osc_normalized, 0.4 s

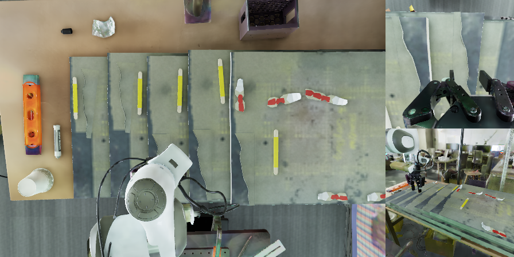R 448 81 127, -2 0 -100, -2 100 0, 51. Camera 614 9 1046, -6 -1 -100, 2 -100 1

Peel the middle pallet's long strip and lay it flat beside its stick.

[-0.003, 0.001, -0.121, 0.006, -0.007, -0.001, -0.36]
